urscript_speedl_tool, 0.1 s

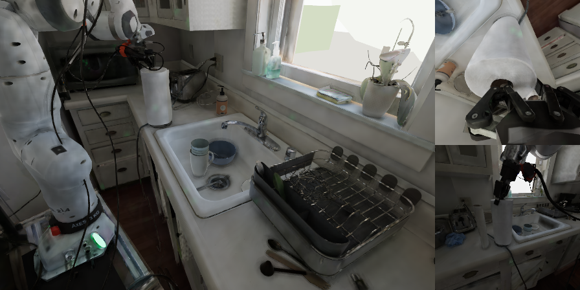R -355 267 1101, 4 91 40, -99 -2 15, 46. Camera 559, 0 54 84, 100 -1 0

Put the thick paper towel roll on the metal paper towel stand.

speedl(in_tool([-0.002, -0.002, 0.000, 0.00, 0.00, 0.00]), a=5)
rq_move(235)
